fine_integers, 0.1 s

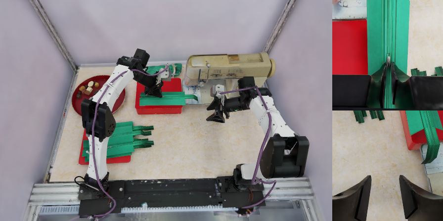R 268 -183 183, 15 87 -47, 98 -17 -1, 49. L 393 26 171, -8 -72 -69, -100 9 3, 8. Camera -168 6 954, 51 0 -86, -4 -100 -2
26826,-18324,18280,-17220,-14344,-10181,4917,39341,2575,17079,16573,-17849,6823,783

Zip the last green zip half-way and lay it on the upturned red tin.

26969,-18210,18047,-17733,-13708,-10792,4998,41894,3463,17485,17024,-17627,6991,0
